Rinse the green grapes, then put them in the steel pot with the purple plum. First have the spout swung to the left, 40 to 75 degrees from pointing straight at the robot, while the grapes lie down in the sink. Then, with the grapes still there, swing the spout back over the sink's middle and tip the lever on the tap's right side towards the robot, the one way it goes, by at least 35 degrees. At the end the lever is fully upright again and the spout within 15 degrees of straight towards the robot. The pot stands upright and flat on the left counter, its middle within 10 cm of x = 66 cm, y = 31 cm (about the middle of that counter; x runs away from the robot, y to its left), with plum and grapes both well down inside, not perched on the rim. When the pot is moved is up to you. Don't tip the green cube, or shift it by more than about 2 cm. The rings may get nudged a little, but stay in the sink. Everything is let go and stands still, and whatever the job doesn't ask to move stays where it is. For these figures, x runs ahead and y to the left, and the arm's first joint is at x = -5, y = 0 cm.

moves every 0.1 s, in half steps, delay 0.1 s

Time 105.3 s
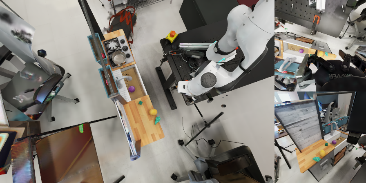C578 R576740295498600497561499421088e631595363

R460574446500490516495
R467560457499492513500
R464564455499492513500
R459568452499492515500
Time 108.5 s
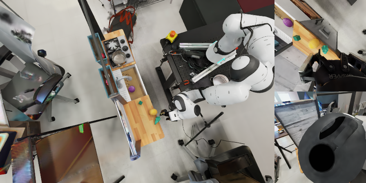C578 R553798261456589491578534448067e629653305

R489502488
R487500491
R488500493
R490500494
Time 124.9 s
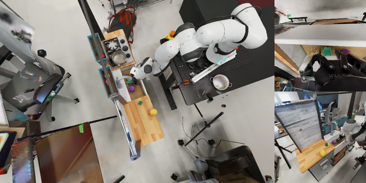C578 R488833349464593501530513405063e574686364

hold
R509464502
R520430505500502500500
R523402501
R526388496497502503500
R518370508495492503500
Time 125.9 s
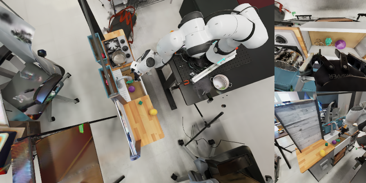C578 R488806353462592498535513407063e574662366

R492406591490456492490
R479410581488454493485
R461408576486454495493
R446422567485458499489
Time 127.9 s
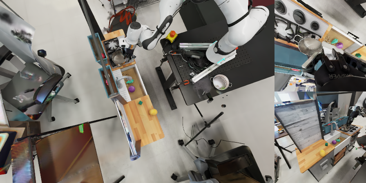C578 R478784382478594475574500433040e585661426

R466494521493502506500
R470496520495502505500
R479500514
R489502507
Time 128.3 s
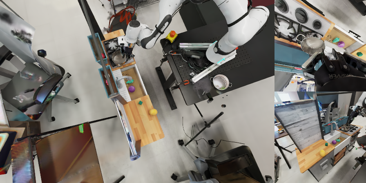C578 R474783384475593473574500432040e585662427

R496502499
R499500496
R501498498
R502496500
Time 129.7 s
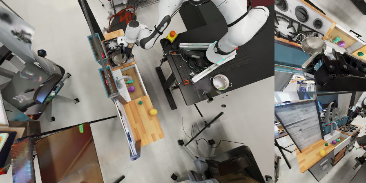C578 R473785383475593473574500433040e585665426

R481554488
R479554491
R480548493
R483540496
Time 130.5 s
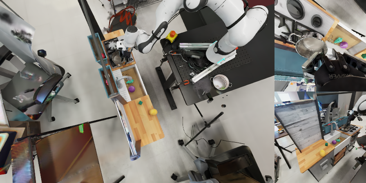C578 R471793380476593472574499432040e582672422

R488532495
R489528499
R492522500
R492518502500500502461
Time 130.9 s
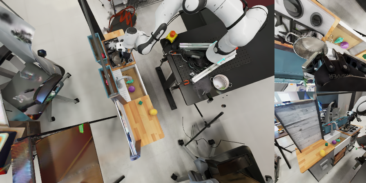C578 R470795379476593472574499432040e581674420

R495516503500500502461
R495516503500500502462
R497516503500500502473
R496512501498500500482
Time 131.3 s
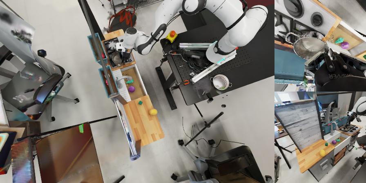C578 R469796379476593473574500433014e581675420

R498508499498500500491
R500508498498500500492e497502495
R501508498500500500492e497500495
R503508497
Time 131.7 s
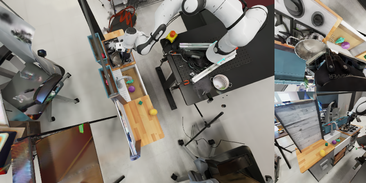C578 R469796380475593472574499433008e581676420

R504508499
R506508499
R506508501
R506508501
R506508501
R506508501
R506508501
R506508501
R506508501
R506508501
R506508501
R506508501
R506508501
R506508501
R506508501
R506508501
R507470494502498501492
R509432487502494501492
R535404477502494501492
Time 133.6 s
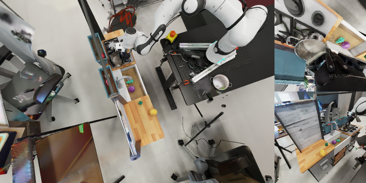C578 R468796379475593472574500433008e580675419

R560378469504494499492
R589382468
R611398473
R624418478503504495492
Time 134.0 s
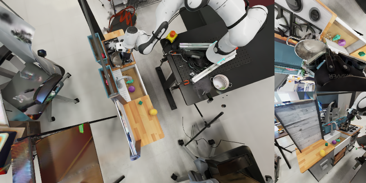C578 R472786374475593472576500435008e581666420

R613438489503504497492
R613444491506506499492e536380503
R613444489506506499492e535378491
R617440483506506501492
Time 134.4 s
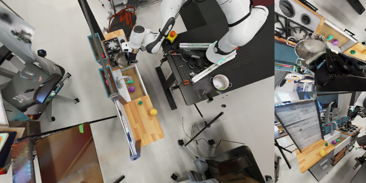C578 R484781370476593471575499434008e585654422

R620436477508506500492
R621434472508508500492
R613434472508508500492
R608436463506508501492
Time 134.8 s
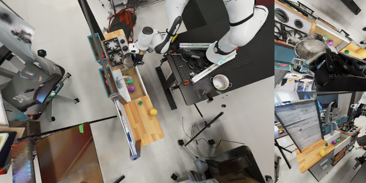C578 R496777365475593472574499432008e587643419

R605438458507508502492
R599442457507506502492
R592446446504506501492
R587448437502506501492
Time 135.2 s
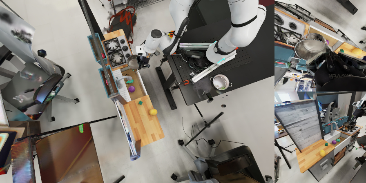C578 R507772358473593473572501430008e588632410

R581452435502506501492
R577460427502506500492
R573466420
R570470415500506498492
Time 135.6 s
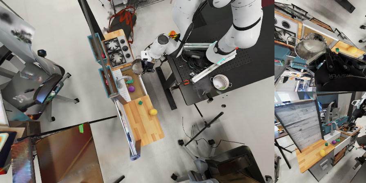C578 R514770347472592474571502429008e587625395

R557472440498506499492
R551478440497506497492
R547484439497506497492
R546490429497506497492
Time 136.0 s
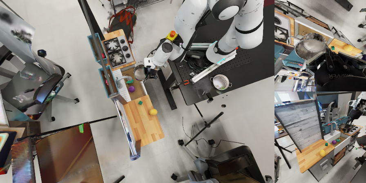C578 R518769334472592474571502430008e587623381

R545490439497506497492
R540492430499504494492
R534494428497504495492
R526498423499504494492
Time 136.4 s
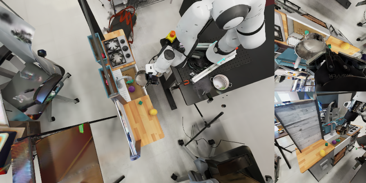C578 R521769323472592474571502430008e588623371

R521500443499504496492
R514508439501504496492
R508512434501504496492
R504516423501504494492
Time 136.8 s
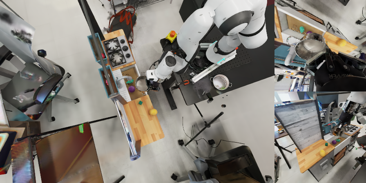C578 R522769311471592472572501430008e589624364

R504516441501504494492
R503516435501504494492
R501516430501504494492
R498516418501504494492
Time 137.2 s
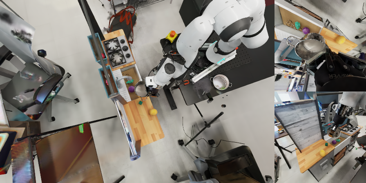C578 R520770301471592472572502431008e588627358

R503514435501504494492
R504516431501504494492
R501518430500504492492
R499518420500504492492
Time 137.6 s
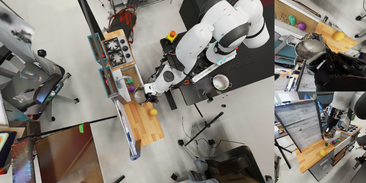C578 R518771289471592472573502432008e588630354

R501516438501504494492e495524479
R500520434501504494492e495530472
R501526430502502493492
R501530419503500495492
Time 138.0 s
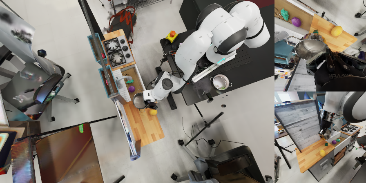C578 R517773278472592472572501431008e587635349

R502526440
R502534440
R501542438502500493492
R499548430502500493492
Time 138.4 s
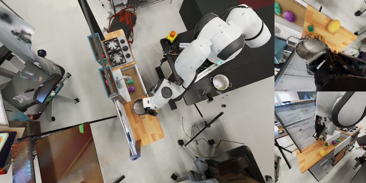C578 R516776267472592472573501432008e587640343

R501540444501502494492
R502546442
R504554441
R503562435503502495492
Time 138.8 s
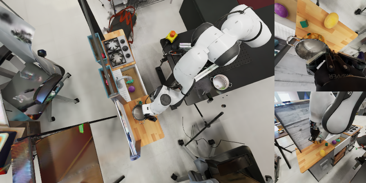C578 R516781257473592471574501433008e587648338

R502552450503502495492
R503560452501502496492
R502562458501504496492
R499564461501504494492
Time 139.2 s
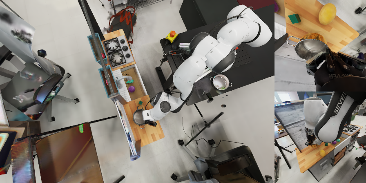C578 R517788248474592472575501434008e588658334

R500558467501504494492
R499552478501504496492
R497546488501504496492
R497540497501504496492
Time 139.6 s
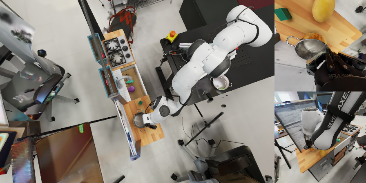C578 R517796243474592472575501434008e588667331

R496534501501504496492
R497526503501504496492
R499524504503504495492
R499524504503504495492
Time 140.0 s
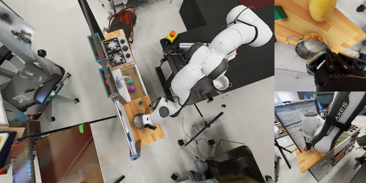C578 R517800242474592471575501434008e589672330

R501524506503504495492
R499526506501504496492
R500520508501504496492
R500516510503504495492
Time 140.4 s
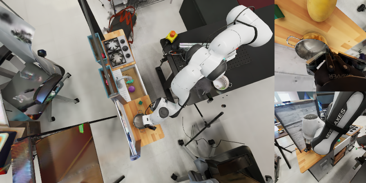C578 R517803241473592471575501434008e589675330

R499510511503502495528
R500506510503502495528
R500506510503502495527
R503508512502504493518
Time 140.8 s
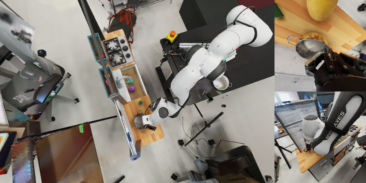C578 R517803241473592471575501434023e589676330

R505508511501504494509
R504506507
R501504506
R503502503
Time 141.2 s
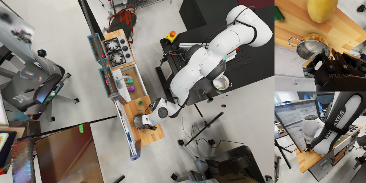C578 R517804242475593472574500433037e589676330

R502502501
hold
hold
hold
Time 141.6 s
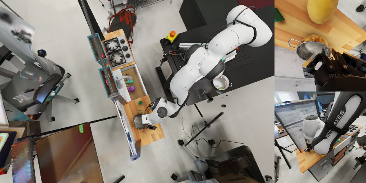C578 R517805242475593472573499432037e588676331

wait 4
R508462506
R515424513502498501500
R524402521
R530386530
R526384564502504501500
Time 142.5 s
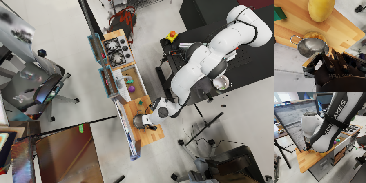C578 R518798241475593472575500433037e588670331

R522388596500508502500
R506410618500512502500
R499428628500516500500
R495444621500516500500
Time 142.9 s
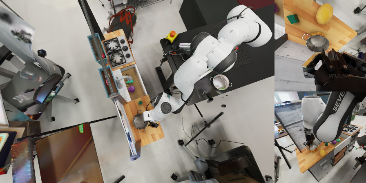C578 R518785250474593472574501432037e588654334

R492448611499516502506
R491448603499516502506
R489446596497516503505
R487442596497518503500
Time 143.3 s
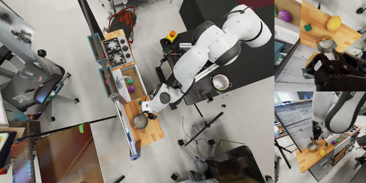C578 R514781265472592474569501428043e587645340

R483442597497518503500
R482444595497516503500
R482444595497516503507
R483444597495516505507
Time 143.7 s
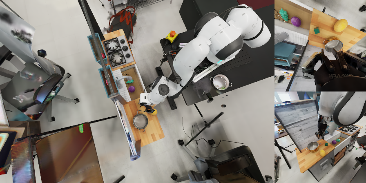C578 R509775277469592476564502424044e587639345

R482446595495516505506
R482446595497516505500
R482444593497518503500
R481444589495516503500
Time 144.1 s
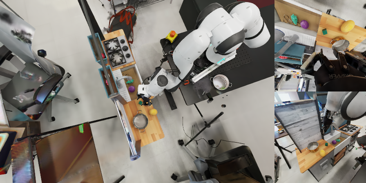C578 R504771291466591478560503420050e587634351

R481442589495516503505
R479444592495516505505
R483446589495516505505
R483448589495514505500
